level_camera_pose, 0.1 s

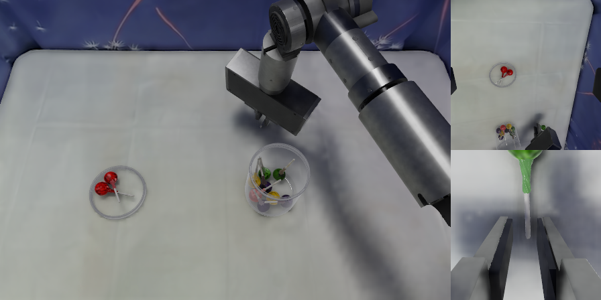R 93 568 356, 5 98 20, 81 8 -59, 14. L -361 185 166, 1 96 28, -3 -28 96, 80. Camera 601, 3 89 45, 100 -3 0
R523642339505598520581508441014 L410546292501596528497472596080

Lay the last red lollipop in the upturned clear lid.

R524634337504598519576509435040 L410547291501596528497472596080
